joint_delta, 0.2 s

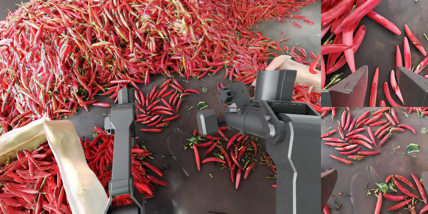R joints -32 80 109 -79 -17 -16, 287 -262 365, 67 -8 -74, -16 -99 -4, 86. L joints -20 127 124 -68 -10 -87, 483 -10 152, 37 4 -93, 87 -38 33, 29. Camera 149 1 753, 50 -26 -83, -46 -89 0

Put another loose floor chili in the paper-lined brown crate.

L415600526539507501501
